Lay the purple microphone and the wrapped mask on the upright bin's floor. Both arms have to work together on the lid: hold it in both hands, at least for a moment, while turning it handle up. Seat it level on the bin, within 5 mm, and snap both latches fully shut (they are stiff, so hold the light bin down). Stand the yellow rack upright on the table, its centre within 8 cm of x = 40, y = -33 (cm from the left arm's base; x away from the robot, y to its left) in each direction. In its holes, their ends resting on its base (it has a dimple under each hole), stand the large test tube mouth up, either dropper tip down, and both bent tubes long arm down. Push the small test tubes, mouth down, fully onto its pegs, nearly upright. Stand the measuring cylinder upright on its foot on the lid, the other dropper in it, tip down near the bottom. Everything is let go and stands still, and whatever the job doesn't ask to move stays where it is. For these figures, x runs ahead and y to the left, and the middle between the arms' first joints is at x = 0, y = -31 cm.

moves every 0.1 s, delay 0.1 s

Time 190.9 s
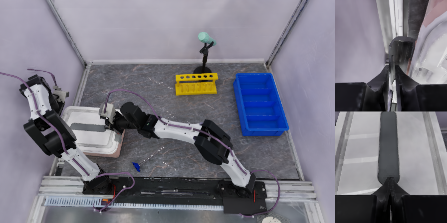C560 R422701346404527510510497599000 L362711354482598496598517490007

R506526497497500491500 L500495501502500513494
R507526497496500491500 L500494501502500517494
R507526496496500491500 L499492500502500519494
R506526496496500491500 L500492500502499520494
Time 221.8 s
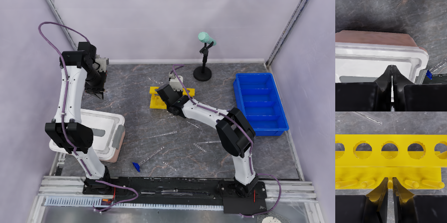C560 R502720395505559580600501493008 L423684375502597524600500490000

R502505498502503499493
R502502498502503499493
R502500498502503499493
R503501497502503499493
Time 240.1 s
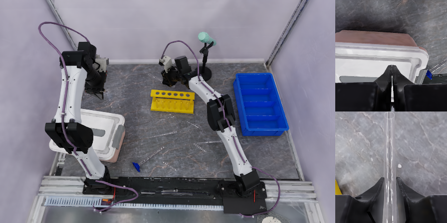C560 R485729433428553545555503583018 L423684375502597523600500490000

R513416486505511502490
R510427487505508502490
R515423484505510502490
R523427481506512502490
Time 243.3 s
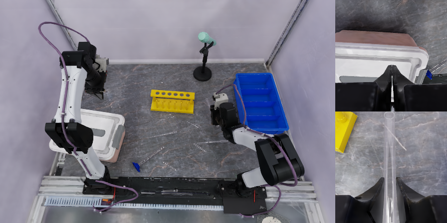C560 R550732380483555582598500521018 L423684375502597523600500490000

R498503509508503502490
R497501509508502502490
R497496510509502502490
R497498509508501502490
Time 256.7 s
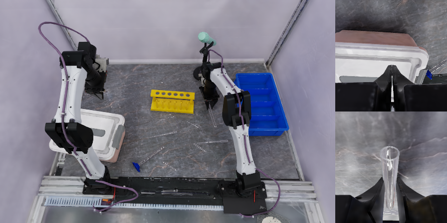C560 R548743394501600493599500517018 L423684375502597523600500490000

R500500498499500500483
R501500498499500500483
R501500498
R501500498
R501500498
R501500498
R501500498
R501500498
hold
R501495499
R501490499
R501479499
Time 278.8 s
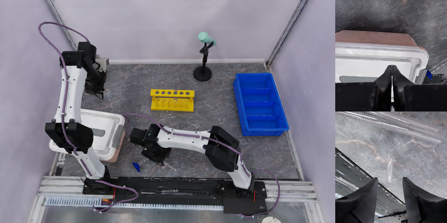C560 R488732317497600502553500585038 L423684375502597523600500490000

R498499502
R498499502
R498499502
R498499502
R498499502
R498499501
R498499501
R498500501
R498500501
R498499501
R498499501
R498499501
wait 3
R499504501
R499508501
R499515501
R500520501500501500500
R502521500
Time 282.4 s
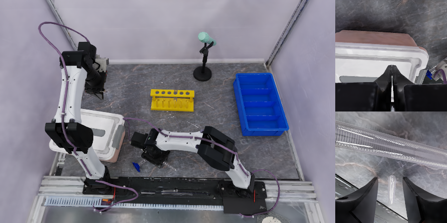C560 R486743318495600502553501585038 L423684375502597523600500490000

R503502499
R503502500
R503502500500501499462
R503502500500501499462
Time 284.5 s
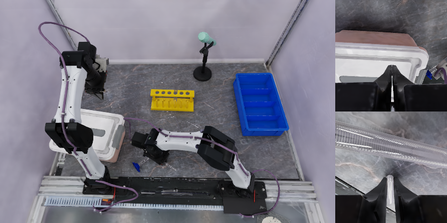C560 R487743318497600503554499584010 L423684375502597523600500490000

R496444513510500509490
R495437521516501514490
R494433528520501517490
R494435533523502518490
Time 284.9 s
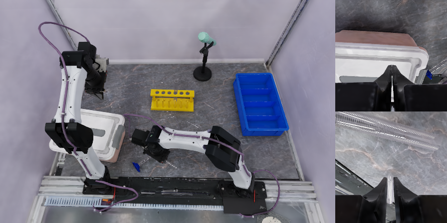C560 R487733320492599508554498584010 L423684375502597523600500490000

R495441537525502517490
R496447539526503516490
R496449541526504516490
R494447543527505516490
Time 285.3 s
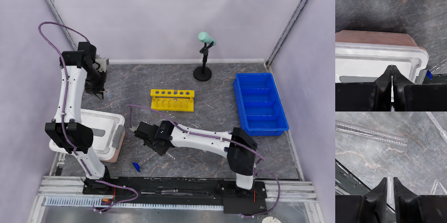C560 R486719327479594527557490581010 L423684375502597523600500490000

R493443545528506517490
R492442547529507518490
R493443547529508518490
R494444548529509518490
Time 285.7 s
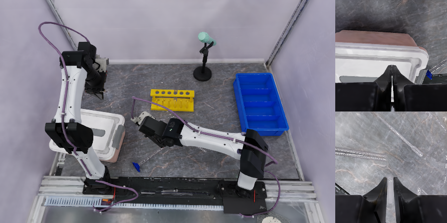C560 R485709337470583546563481575010 L423684375502597523600500490000

R493445549529510519490
R493446550529512519490
R493446550529513519490
R493447551529514519490
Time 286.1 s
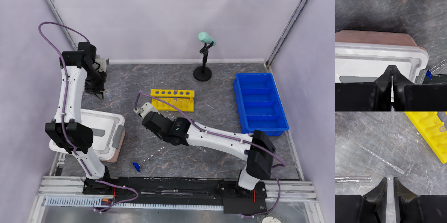C560 R484702349465568565571475565010 L423684375502597523600500490000

R493448552528514520490
R494452552527515520490
R494455552527516520490
R494463550526517519490
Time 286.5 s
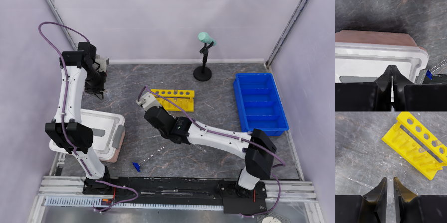C560 R482695362466548581581473551010 L423684375502597523600500490000

R493473548524518518490
R494481547523518518490
R495483546522519519490
R497484545522519520490
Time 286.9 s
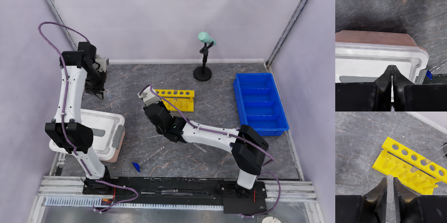C560 R479694375473529592591475535010 L423684375502597523600500490000

R498484543521520521490
R499486541520520521490
R499485538519519520490
R499477529516515518490
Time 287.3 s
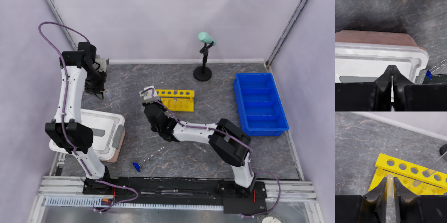C560 R478701386485513598597482517010 L423684375502597523600500490000

R499472524515513518490
R501470518514511517490
R500473517512510515490
R501483513509508511490
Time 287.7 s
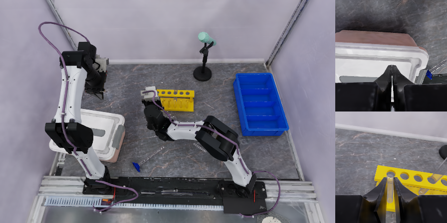C560 R477702393495502600599491505010 L423684375502597523600500490000

R502486509507506508490
R502485506506505507490
R501485505506504507490
R501486505505503506490
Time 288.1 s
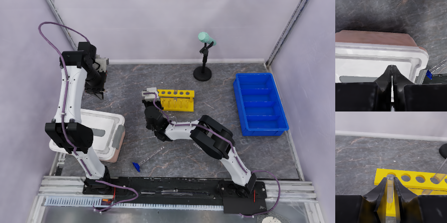C560 R477704395499499600600495501010 L423684375502597523600500490000

R500488505505503505490
R500489504504502504490
R500488504504502504490
R500487504503502503490
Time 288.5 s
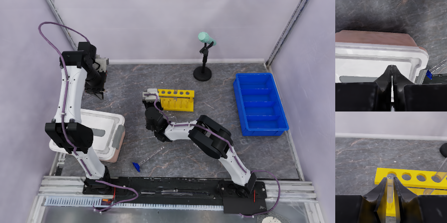C560 R477705395500497600600497500010 L423684375502597523600500490000

R501485504503502503490
R501484503503502503490
R501485503503502503490
R501485503503502503490
R501485503503502503490
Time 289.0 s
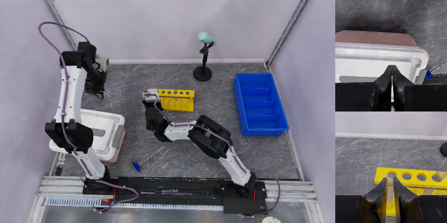C560 R477705395500497600600497500010 L423684375502597523600500490000

R500487503503501503490
R500491502502501502490
R500495501
hold
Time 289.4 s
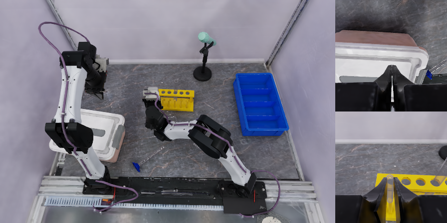C560 R478702396502495600600500498010 L423684375502597523600500490000

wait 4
R500501500
R501500501
R502500502
R503500503
R503500503
R502500502
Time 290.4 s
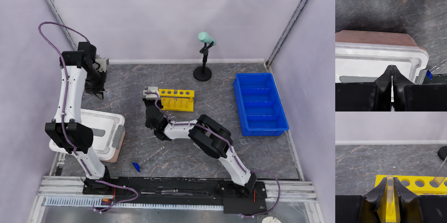C560 R478702396503494600600500497010 L423684375502597523600500490000

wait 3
R499501499
R499502499
R499503499
R500505498
R500507498
R500509498
R500510498
R500512498
R500513498
R500515498
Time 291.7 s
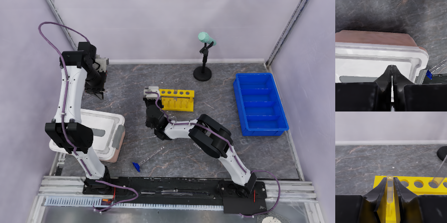C560 R479702397503494600600500497010 L423684375502597523600500490000

R500519498
R500522498
R500523499
R500523499
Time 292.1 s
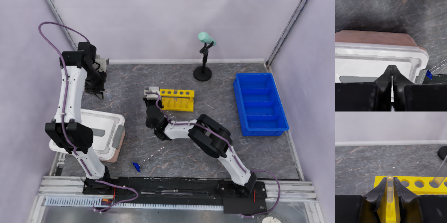C560 R478703397503494600600501497010 L423684375502597523600500490000

R500521499
R500518499
R500517499
R501515499
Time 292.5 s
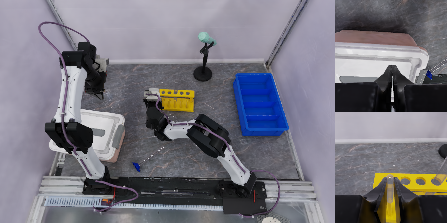C560 R478705397503494600600500497010 L423684375502597523600500490000

R501514499
R501514499
R501514499
R501514499
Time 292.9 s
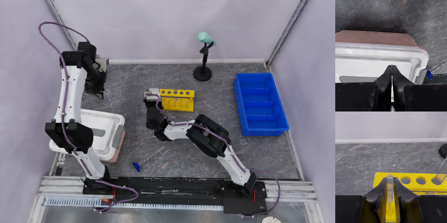C560 R478705397503494600600501497010 L423684375502597523600500490000

R501510499
R501504500
hold
R500497500
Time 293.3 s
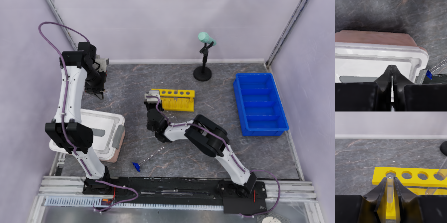C560 R478709397502495600600499498010 L423684375502597523600500490000

R500498500
R500498500
R500498500
R500498500
R500498500
R500498500
R500498500
R500498500
R500498500
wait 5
R500500500
R500503500
R500506500
R500509500
R500511500
R500515500
R500517500
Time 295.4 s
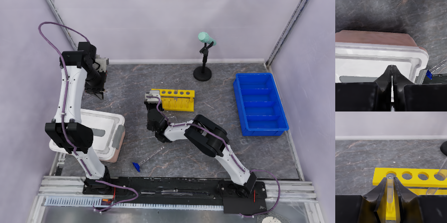C560 R478709397502494600600500498010 L423684375502597523600500490000

R500516499
R501516499
R501516499
R501516499
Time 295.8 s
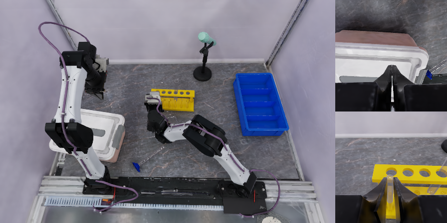C560 R478712397502494600600500498010 L423684375502597523600500490000

R501518499
R501519499
R501518499
R501518499
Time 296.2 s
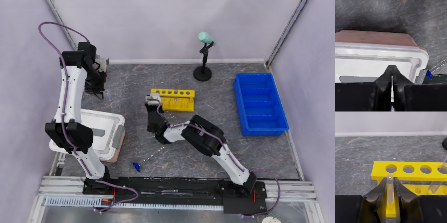C560 R478714397502494600600501498010 L423684375502597523600500490000

R501518499
R502517499
R502518498
R502518498
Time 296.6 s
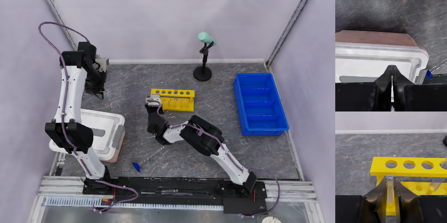C560 R478717397503494600600501497010 L423684375502597523600500490000

R502518498
R502518498
R502518498
R502515498
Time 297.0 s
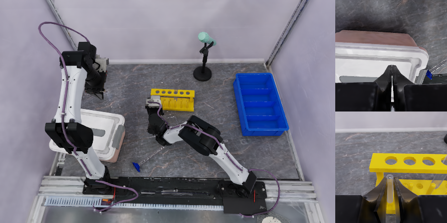C560 R478719397503494600600501497010 L423684375502597523600500490000

R502513498
R502512498
R502511498
R502511498
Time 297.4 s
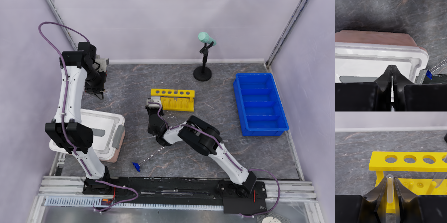C560 R478720397503494600600501497010 L423684375502597523600500490000

R502511498
R501511498
R501508499
R500504499
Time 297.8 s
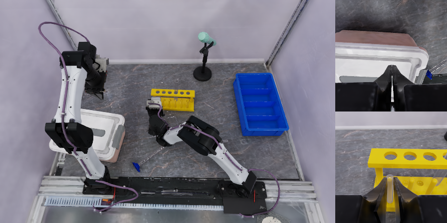C560 R479721397503494600600500497010 L423684375502597523600500490000

R500503500
R500503500
R500503500
R500503500
R500503500
R500503500
R500503500
R500503500
R500503500
R500503499
R500500500500500500490
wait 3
R500500500500500500504
hold
hold
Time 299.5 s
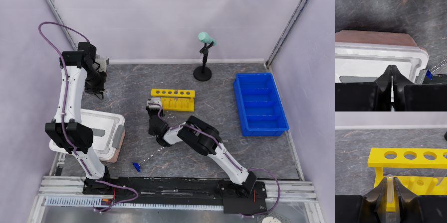C560 R479722397503494600600501497010 L423684375502597523600500490000

hold
hold
R500500500500500500514
hold
hold
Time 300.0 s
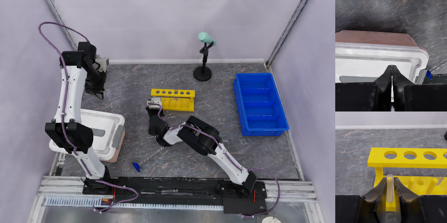C560 R479722397503494600600500497017 L423684375502597523600500490000

R499495501501500501490
R499491501501500502489
R499490501502500502491
R499490501
